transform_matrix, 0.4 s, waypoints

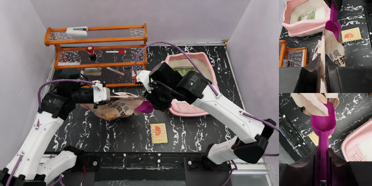R 183 -53 258, 27 43 -86, 87 -49 3, 20. L 197 105 290, 16 -94 -31, -94 -4 -35, 6. Camera -166 10 934, 51 1 -86, 0 -100 -1
right matrix: 0.407 0.872 0.274 0.183 0.756 -0.489 0.434 -0.053 0.512 0.031 -0.858 0.258; gripper: 0.020
left matrix: -0.317 -0.935 0.157 0.197 -0.341 -0.042 -0.939 0.105 0.885 -0.352 -0.306 0.290; gripper: 0.006

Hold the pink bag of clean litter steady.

right matrix: 0.439 0.852 0.285 0.189 0.750 -0.522 0.405 -0.042 0.494 0.036 -0.869 0.250; gripper: 0.000
left matrix: -0.298 -0.943 0.146 0.195 -0.336 -0.040 -0.941 0.105 0.893 -0.329 -0.306 0.288; gripper: 0.000
